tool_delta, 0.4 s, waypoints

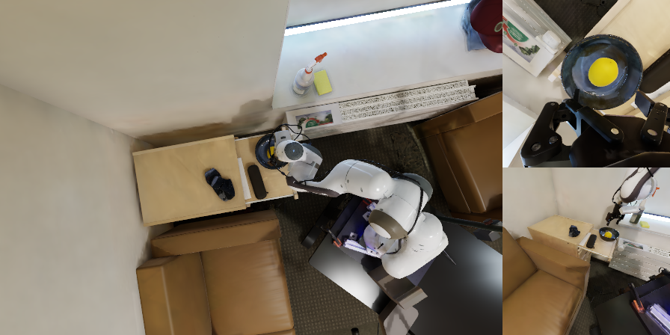R 100 1470 166, -13 99 11, -59 1 -81, 90. Camera 1579, -2 100 6, 100 2 0

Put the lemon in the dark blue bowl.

R544504456498503500501
